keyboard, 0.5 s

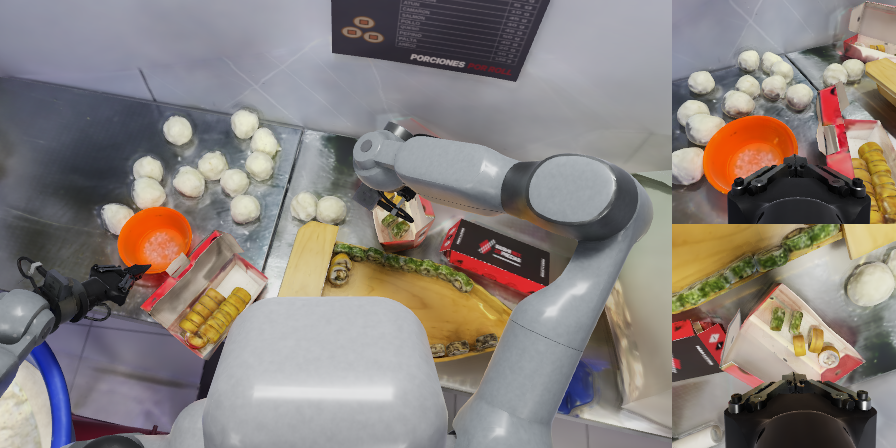R 132 1082 592, 21 92 31, -81 -1 59, 0. L -391 1107 431, 46 64 61, 80 0 -60, 0. Camera 1253, -1 90 43, 100 1 0

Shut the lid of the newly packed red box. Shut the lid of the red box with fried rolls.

R> d23 r15 w3 i1 q4 l1
